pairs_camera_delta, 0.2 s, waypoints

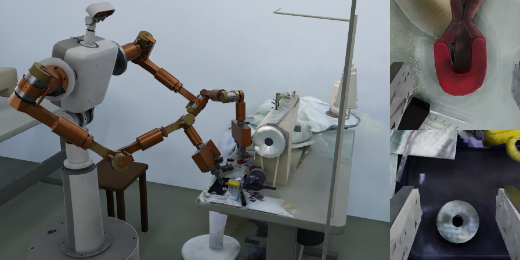R 111 198 1903, 56 82 9, -34 33 -88, 31. L 215 115 2068, 5 95 30, 21 28 -94, 42. Camera 858, 0 -94 -34

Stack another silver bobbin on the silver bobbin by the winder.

R: position x=+0 y=+3 z=+1 rotation rx=+0.1 ry=+0.0 rz=+0.1 grip=-1 | L: position x=+0 y=+0 z=+0 grip=-1
